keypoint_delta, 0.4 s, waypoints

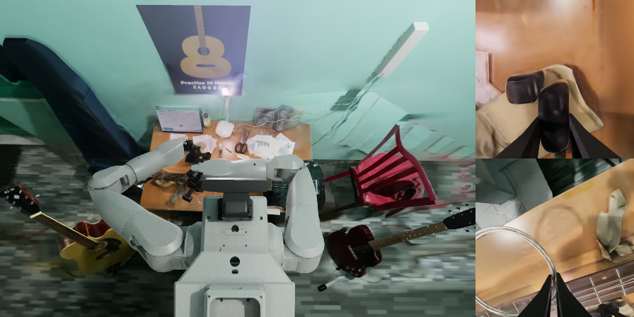R -183 1316 335, -6 99 -13, -88 1 47, 5. L -215 1416 537, 15 99 -3, -19 0 -98, 30. Camera 1445, 2 93 36, 100 -2 0

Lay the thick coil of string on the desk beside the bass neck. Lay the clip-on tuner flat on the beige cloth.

R453530473506499503511499490 L502501499508500531496499472
